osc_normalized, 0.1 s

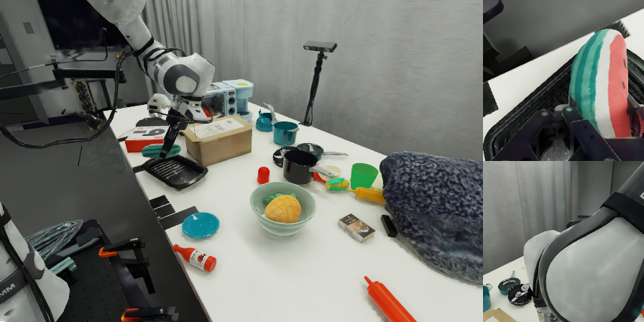R 377 344 88, -45 20 -87, 42 91 -1, 47. Camera 212 -412 470, 47 72 -50, 84 -55 0

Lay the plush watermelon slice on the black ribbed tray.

[0.000, 0.000, -0.007, -0.001, -0.010, -0.002, 0.82]
